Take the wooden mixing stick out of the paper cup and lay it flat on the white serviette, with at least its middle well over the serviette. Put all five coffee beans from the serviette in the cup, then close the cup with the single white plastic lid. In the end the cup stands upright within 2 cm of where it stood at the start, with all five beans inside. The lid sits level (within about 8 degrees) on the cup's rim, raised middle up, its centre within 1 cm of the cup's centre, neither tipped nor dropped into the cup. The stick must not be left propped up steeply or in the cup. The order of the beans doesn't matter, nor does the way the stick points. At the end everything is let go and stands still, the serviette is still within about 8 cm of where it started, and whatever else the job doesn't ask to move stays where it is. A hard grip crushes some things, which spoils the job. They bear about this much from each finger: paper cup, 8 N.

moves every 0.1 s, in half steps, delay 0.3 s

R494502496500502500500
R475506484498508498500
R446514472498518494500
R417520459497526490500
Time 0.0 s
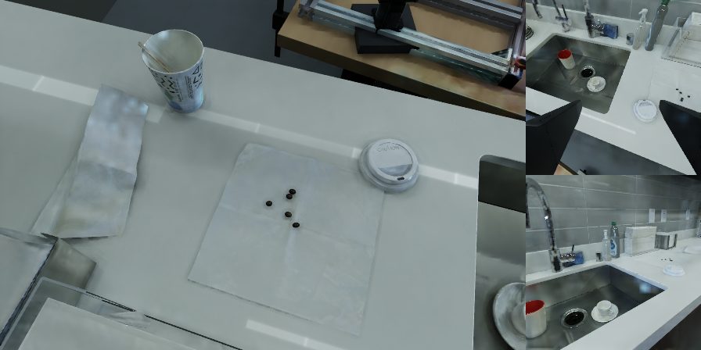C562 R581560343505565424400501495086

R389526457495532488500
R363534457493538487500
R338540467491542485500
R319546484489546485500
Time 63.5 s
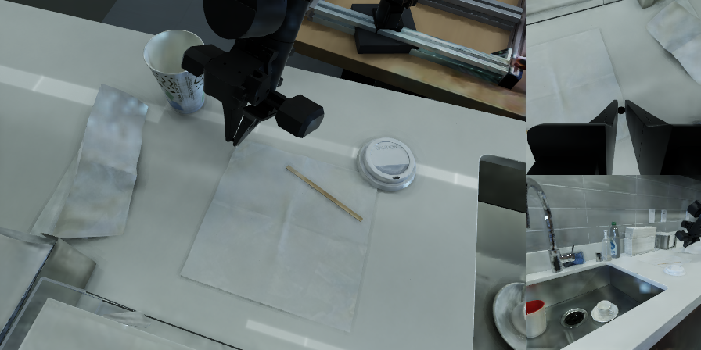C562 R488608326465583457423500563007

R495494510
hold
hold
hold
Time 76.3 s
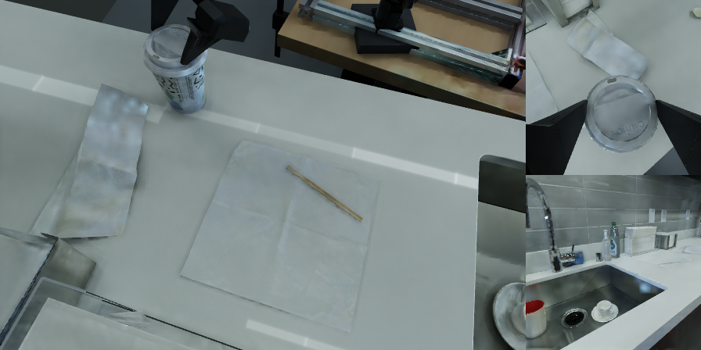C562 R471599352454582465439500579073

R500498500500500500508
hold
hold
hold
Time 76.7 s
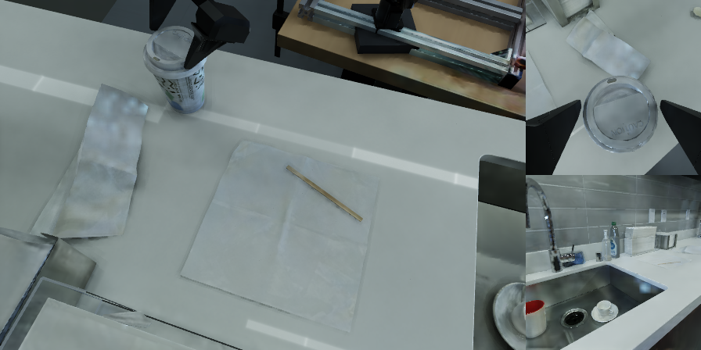C562 R471600352454581465439500579087

hold
R504492502
R506484504
R510478507
R513474509
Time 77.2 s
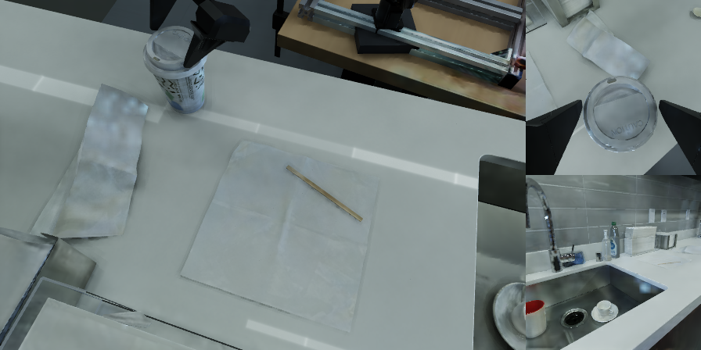C562 R471599352454581465439500579086

R515476511
R510484507
R509486509
R515486511
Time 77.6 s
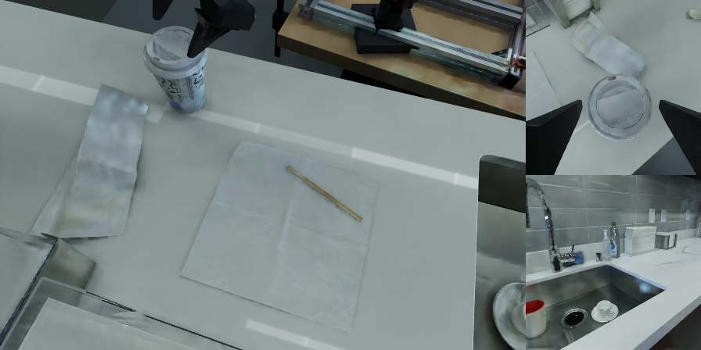C562 R473595354454582465439500579086

R521482516
R521482516
R521480516
R519482514
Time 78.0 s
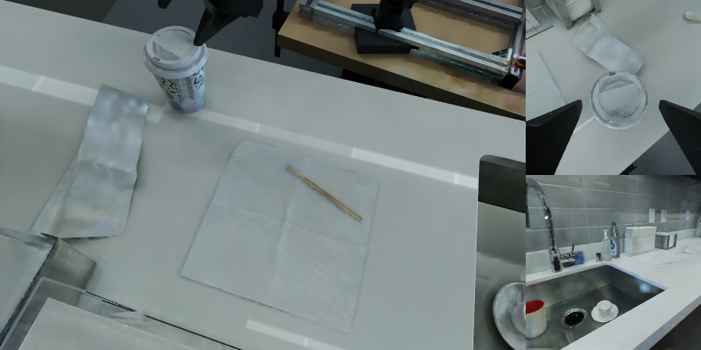C562 R475592356454581465439500579086

R515488511
R508496505
hold
hold
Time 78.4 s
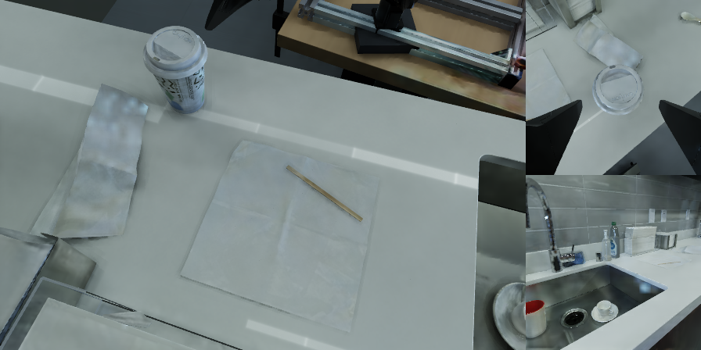C562 R479588359454581465439500579086

hold
hold
hold
hold
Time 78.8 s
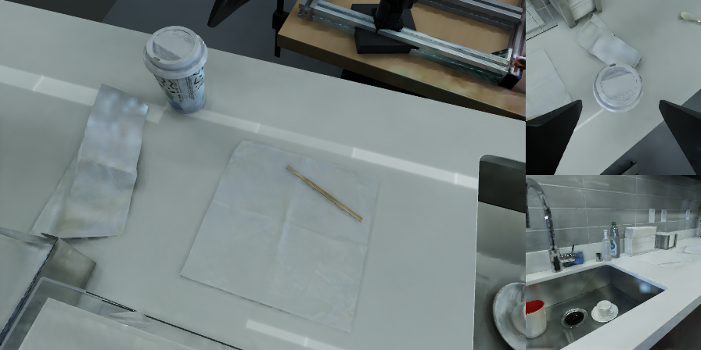C562 R480588359454581465439500579086

hold
hold
hold
hold
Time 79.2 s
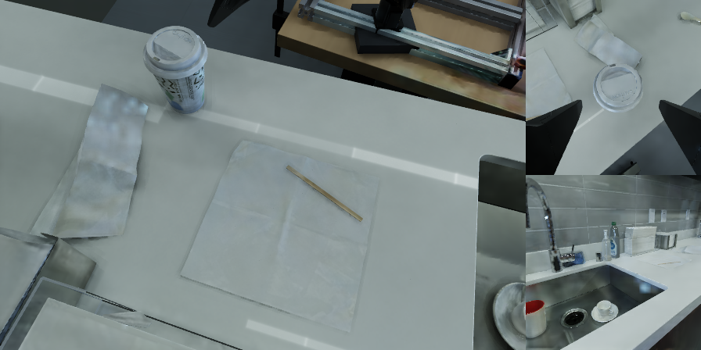C562 R480588359454581465439500579086

hold
hold
hold
hold
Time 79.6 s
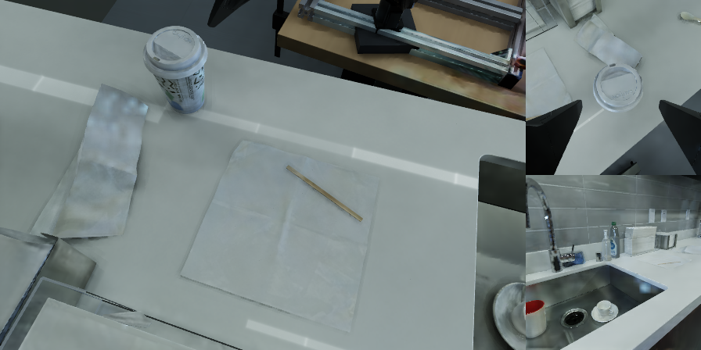C562 R480588359454581465439500579086

done
